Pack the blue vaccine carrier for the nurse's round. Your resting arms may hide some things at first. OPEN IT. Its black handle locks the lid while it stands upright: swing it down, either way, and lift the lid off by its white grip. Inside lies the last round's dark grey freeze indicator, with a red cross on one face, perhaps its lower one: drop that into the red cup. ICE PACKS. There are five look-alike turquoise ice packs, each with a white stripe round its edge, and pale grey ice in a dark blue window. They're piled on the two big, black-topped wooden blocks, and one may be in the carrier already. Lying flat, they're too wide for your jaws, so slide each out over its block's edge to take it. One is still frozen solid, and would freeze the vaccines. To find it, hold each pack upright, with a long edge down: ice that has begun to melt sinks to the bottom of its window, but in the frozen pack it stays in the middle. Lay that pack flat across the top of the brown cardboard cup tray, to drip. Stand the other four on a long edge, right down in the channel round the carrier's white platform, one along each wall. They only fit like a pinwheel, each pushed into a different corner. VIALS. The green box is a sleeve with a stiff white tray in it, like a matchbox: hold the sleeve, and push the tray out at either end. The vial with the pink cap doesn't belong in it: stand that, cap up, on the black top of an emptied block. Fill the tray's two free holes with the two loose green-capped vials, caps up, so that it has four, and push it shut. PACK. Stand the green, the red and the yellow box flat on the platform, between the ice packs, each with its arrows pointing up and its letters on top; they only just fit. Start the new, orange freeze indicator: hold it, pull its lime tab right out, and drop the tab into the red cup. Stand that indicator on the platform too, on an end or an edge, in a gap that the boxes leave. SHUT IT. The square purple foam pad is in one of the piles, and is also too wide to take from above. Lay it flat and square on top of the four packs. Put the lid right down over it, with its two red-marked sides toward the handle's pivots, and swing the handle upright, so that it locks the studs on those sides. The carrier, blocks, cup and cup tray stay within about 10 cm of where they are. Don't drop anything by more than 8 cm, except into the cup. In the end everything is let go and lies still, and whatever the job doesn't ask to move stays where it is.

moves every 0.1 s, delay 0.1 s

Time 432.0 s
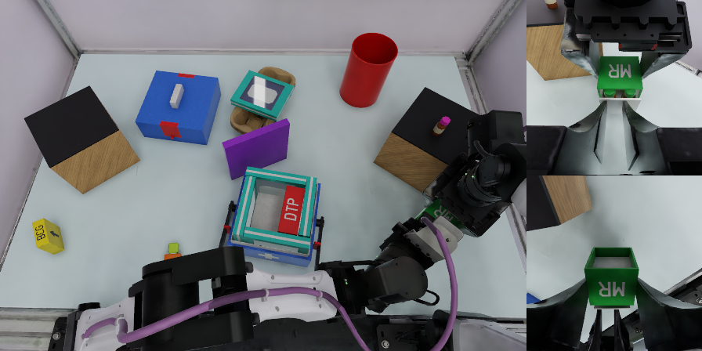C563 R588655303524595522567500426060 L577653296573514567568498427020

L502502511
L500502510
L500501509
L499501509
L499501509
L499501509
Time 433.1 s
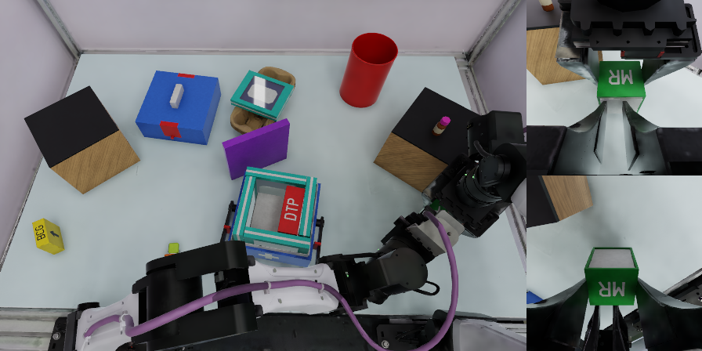C563 R587655303523595521566501425060 L578654298574514565566499425020

hold
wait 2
L492494493501499497500
L486490486501499496500
L475491478501499496500
L469488469501500496500
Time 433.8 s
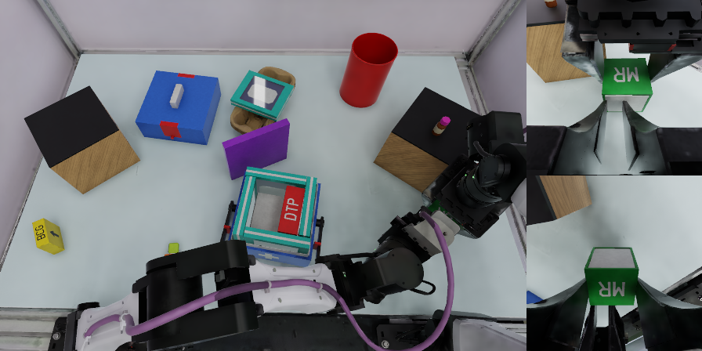C563 R587655303523595520566500425060 L575657299573516566567501426020

R501500503 L475478468501502495500
R501500503 L485471468501503494500
R501500503 L495470476501503493500
R501500503 L497477483500502494500
R501500503 L498482487500502495500
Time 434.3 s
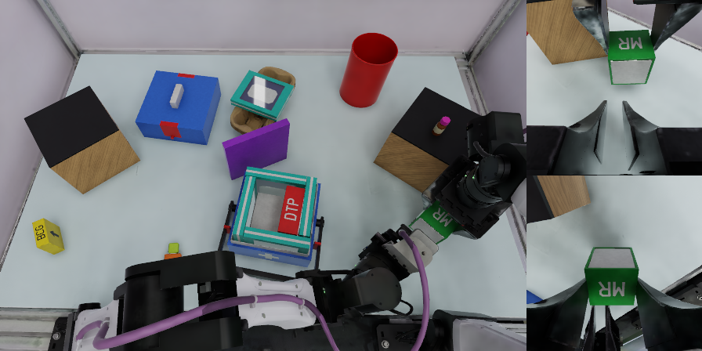C563 R587655302523595520566500425060 L567659293573517566567503426020

R501500503 L497483489500502496500
R501500502 L498483488500502496500
L498482489500502496500
L499482489500502495500
L501484493500501495500
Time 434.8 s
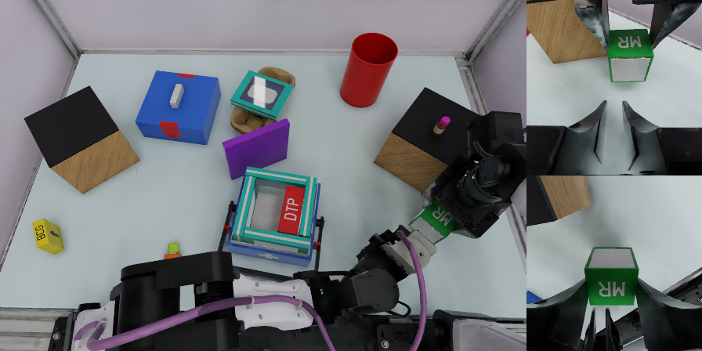C563 R587655303523595521566500425060 L566657292573517566567502426020

L501491494500501497500
L501500497
L499506500
L499506501
L499506501
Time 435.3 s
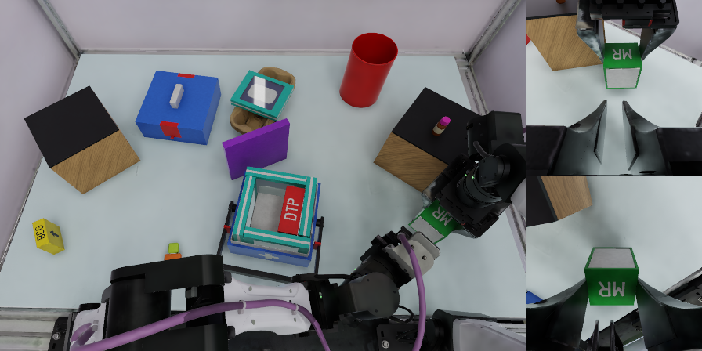C563 R587655303523595521566500425060 L567653290575513565566500425020

L499505500
L499505500
L500505500
L500505500
L500504500
L500504500
L494503510500501505500
L487502520500503510500
L477491541501504514500
L468474563501505516500
L459455575502505514500
L455448574502507513500
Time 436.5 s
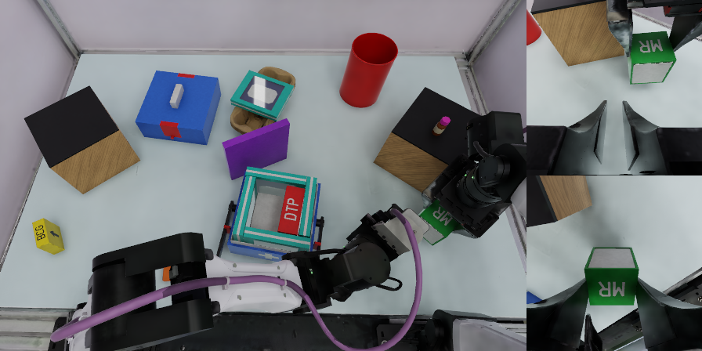C563 R587655303523595521566500425060 L559653303572523565566507425020

L449454562501509514500
L446462552499511515500
R499498500500499501490 L440466543498512515500
R499496501500498501490 L435465538497512514500
R492489504498490501490 L429462530497512511500
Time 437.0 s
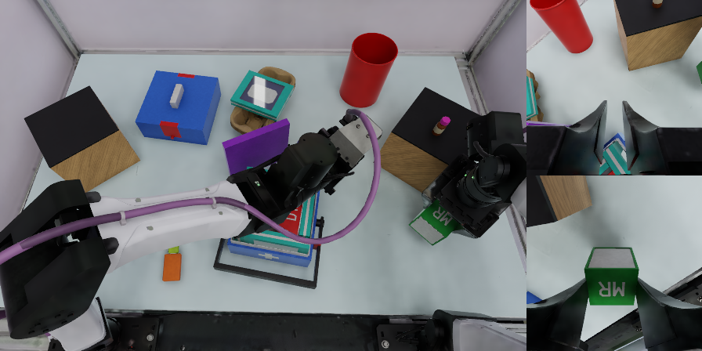C563 R587655303523595521567500425060 L536638330568535565564515425020

R485482507496482501490 L426460523496512510500
R468466519494467501490 L422460511495512508500
R454452531492454501490 L421462503494513507500
R440447537492445501490 L420463490494513505500
R433450533491442500490 L421464481494513503500
